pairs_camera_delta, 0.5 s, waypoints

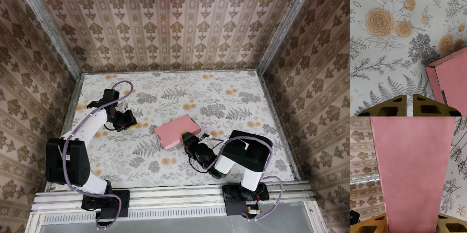R 43 100 958, -51 -55 67, 13 72 69, 29. L -197 38 932, 42 27 86, 84 -48 -26, 0. Camera 935, 1 -52 -86

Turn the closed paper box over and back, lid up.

R: position x=+3 y=+8 z=+9 rotation rx=-1.3 ry=+1.9 rz=+0.0 grip=-5 | L: position x=+0 y=+0 z=+0
